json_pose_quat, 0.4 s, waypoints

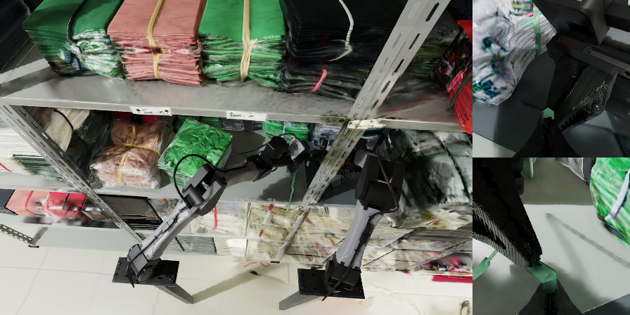R 455 -270 71, 32 88 -34, 94 -35 -1, 2. L 446 -252 103, 36 -90 -26, -93 -38 2, 2. Camera -147 1 954, 55 3 -83, 6 -100 1
{"right": {"position": [0.455, -0.270, 0.071], "rotation": [0.333, -0.674, -0.465, -0.468], "gripper": 0.002}, "left": {"position": [0.446, -0.252, 0.103], "rotation": [0.345, 0.662, -0.440, 0.499], "gripper": 0.002}}

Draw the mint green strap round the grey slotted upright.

{"right": {"position": [0.452, -0.277, 0.070], "rotation": [0.326, -0.683, -0.459, -0.465], "gripper": 0.000}, "left": {"position": [0.442, -0.247, 0.107], "rotation": [0.341, 0.664, -0.441, 0.499], "gripper": 0.033}}
